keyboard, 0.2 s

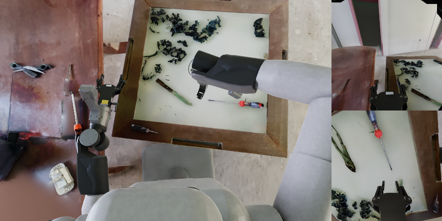R 106 824 252, 5 100 -3, -47 0 -88, 39. L -264 719 284, 7 29 95, 100 1 -8, 70. Camera 893, -7 98 20, 100 7 0

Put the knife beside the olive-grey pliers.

R> a53 r3 w13 i2 e4 j3
